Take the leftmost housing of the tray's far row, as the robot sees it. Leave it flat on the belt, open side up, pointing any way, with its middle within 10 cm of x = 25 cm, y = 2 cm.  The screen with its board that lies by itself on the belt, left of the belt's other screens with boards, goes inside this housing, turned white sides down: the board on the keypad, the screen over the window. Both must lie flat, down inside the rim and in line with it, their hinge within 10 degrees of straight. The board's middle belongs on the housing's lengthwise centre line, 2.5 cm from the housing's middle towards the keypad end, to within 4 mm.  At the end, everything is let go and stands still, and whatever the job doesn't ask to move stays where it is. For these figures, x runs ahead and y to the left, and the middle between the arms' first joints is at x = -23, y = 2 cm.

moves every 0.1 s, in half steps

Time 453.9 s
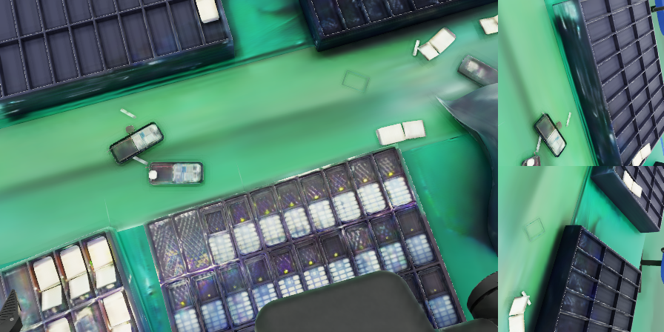C575 R613694322449559563577500563108e626708224 L401699261510560580599501486108e440701159

R495510503499494498500 L515506504495502503495
R490520506498486493500 L529512506491506504495
R478542513493470488485 L566526516477512508481
R468560518490458483485e552454491 L591538523468516512483
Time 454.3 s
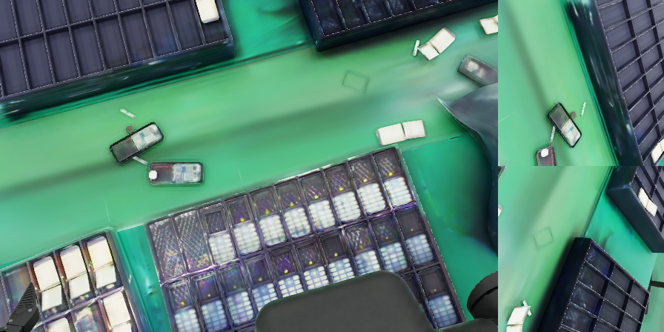C575 R610699324444563554567495574103e629706225 L409702263511568572598503482098e436698159

R461574521487452480475e569438498 L615544527463522515471
R466580518484450475481 L619548526463524515478
R462582519484448475476 L624540525462526517470
R476552510489468487483 L565524514476512512479e386358537
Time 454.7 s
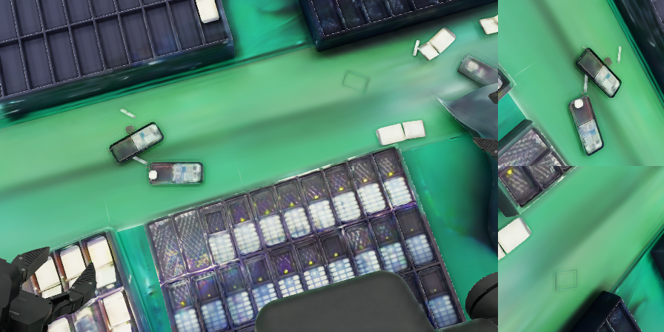C575 R603713329441575529538494592076e641694230 L429711268514583555594506467066e418686165

R476552510489468487489e546446537 L583524516467512514486e366302580
R468564518489456480483e553428562 L624532524458518518479e348276653
R464580519486448475486 L660542529447524519483e351284741
R466578518488454470483 L688554533436526520471e374318824
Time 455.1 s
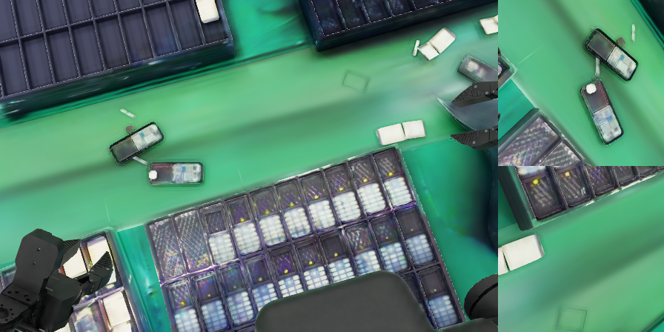C575 R597725332447585507509497600058e649682243 L437716272511589544591510459042e404665177

R469570521494460463490 L708568534428528522479e418358892
R469562521500468454494 L714588529428524522484e467402908
R472560519504474449500e509390612 L715608526432520523493e521446900
R472554513504476447500e491350630 L697620516440518521500e567488854
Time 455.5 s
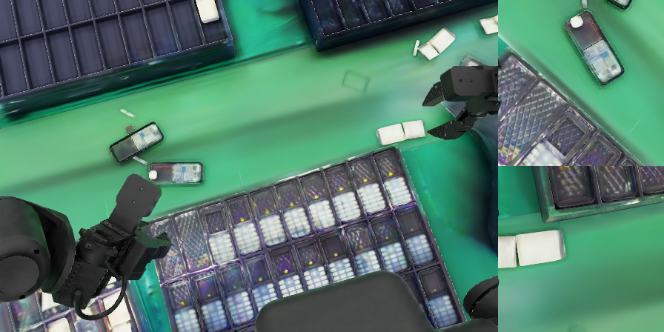C575 R591736338472596500490497599051e653667261 L460722279508597523585505448024e394649216

R479554509502478449500 L664622507454516518500e598518778
R493538504502484461500 L603588501472510511500e580524661
R505528504501488467500 L549546503486504505500
R502520494498494485500 L515516504
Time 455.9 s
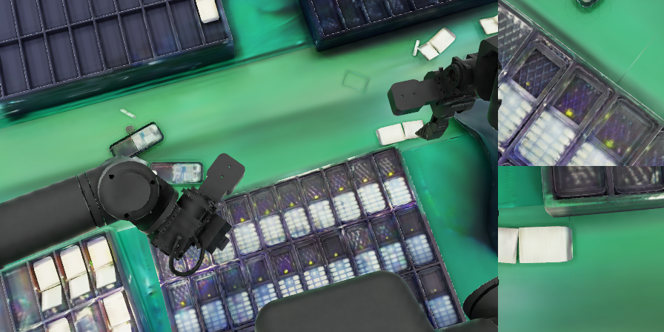C575 R588744339499600500478499598051e642637285 L483740280501600501581500441023e409652254

R501508498 L506506500
hold
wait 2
R499512498 L504512499
R497524497 L508520500
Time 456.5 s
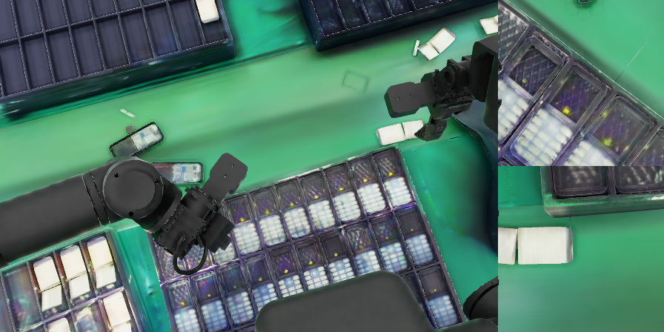C575 R587746339500600500478500598051e640636287 L484741280501600500581500441023e410653255

R489546493 L514540502499500502490
R486566492498498499500 L518554503500502500490
R492558490 L513548497498502499492
R498542493 L505534497
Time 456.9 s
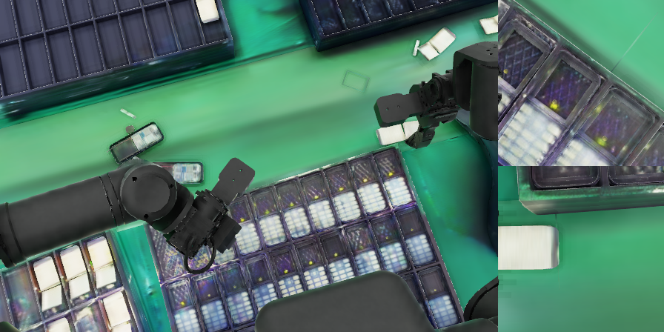C575 R586756338500600500477500597051e636638292 L487750281500600500580500440014e412658257

R499524498 L502522501
R498516499 L501516498
R498508499 L500508500
hold
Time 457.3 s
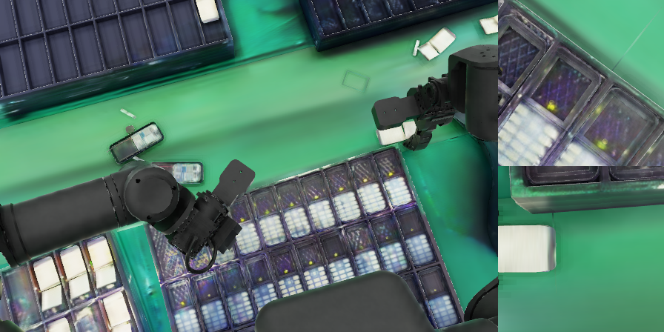C575 R586759338500600500477500597051e635639294 L487752281500600500580500441014e413660258

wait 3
R499502502
R500504500 L500504500
hold
R500504500 L501504498
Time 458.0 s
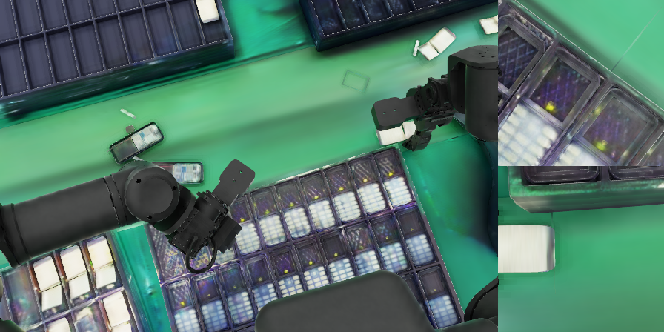C575 R586760338500600500477500597051e635639294 L487753281500600500580500440014e413660258

R500504500 L500504500
hold
hold
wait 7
R499502502501500504500 L498502499
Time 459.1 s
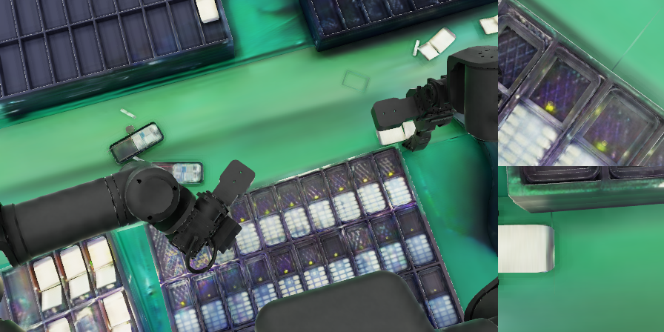C575 R585760338499600500477500597051e635639294 L487753281500600500580500440014e413660258

R499504502499498510500 L498504499
R500500500500500500500 L500500500
R500500500500500500500
R494500498
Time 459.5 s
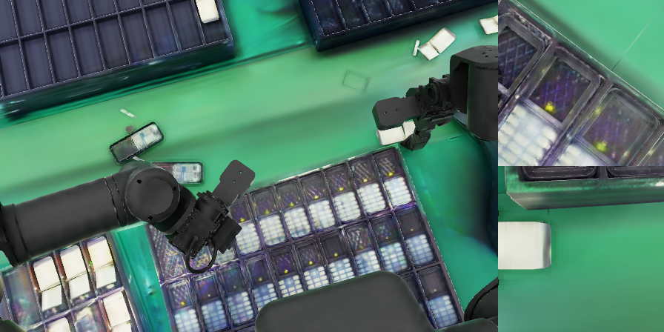C575 R585761339497600500476499597051e636640293 L487754281500600500580500440014e413660258

L498496499
L498494499
L498496499
hold
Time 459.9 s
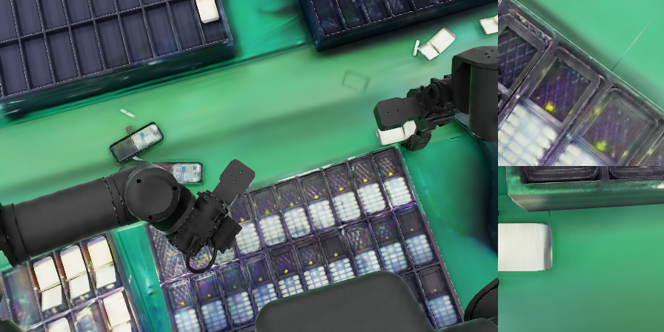C575 R585761338497600500476500597051e636640293 L487753281501600500580500440014e413660258

R500502500
R500504500
R500504500
R500500500
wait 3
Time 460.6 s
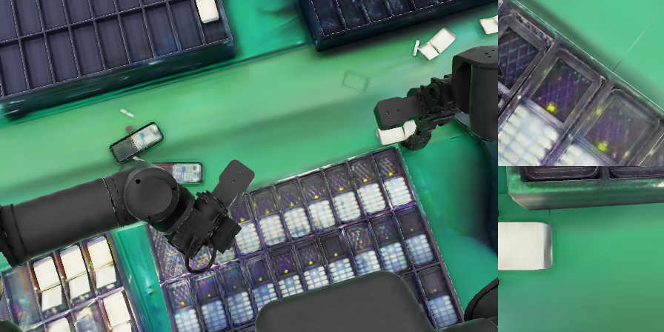C575 R585761339496600500476499597051e636640293 L486753281500600500580500440014e413660258

R500498500500500500488 L502500501500500500509
R500496500500500500488 L504500501500500500509
R500498500500500500482 L502500501500500500524
R501500498500500500487 L501500502500500500520
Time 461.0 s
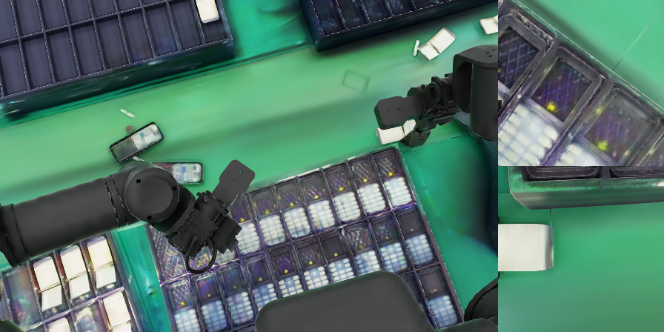C575 R585760339496600500476499597038e636640292 L487753281500600500580500441025e413660258

R501500498500500500491 L501500502500498500514
R501500498500500500493 L501498504500496500512
R501500498500500500493 L501498504500496500512
R501500498500500500493 L501498502500498500512
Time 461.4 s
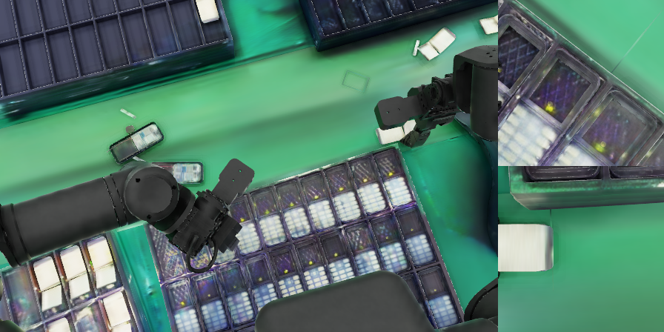C575 R585760339496600500476499597037e637640292 L487753281500600500581499442026e413660258

L501500502502500501512
L499500502500500500512
L500500500500500500512
L502500501500500500512
R500498500 L501498498500500500512
R500494500 L501496498500500500512
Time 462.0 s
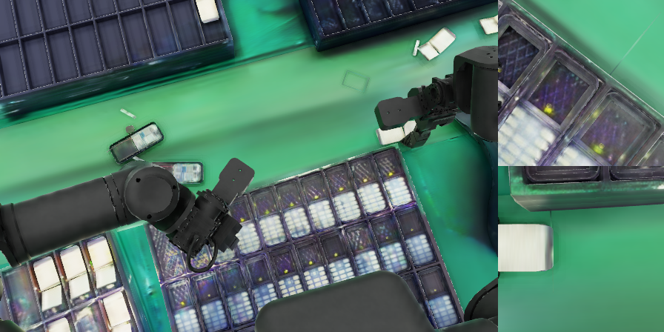C575 R585760338496600500476499597037e637640292 L487752281500600500581500442026e413660258

R498486501 L501492498500500500512
R497480503 L500488500500500500512
R499474504 L500482500500500500512
R499470502 L498476499501500498512
